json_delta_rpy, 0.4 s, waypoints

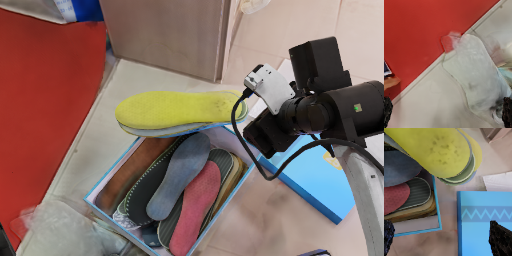R 272 -244 304, 49 11 -87, 33 -94 6, 84. L 280 282 300, 47 2 -88, 4 -100 0, 94. Camera 29 26 918, 42 -21 -88, -44 -90 1

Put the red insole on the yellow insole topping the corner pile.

{"right": {"position": {"x": -30.9, "y": 77.2, "z": -5.4}, "rotation": {"roll": -4.9, "pitch": -2.1, "yaw": 41.0}, "grip": 0.75}}
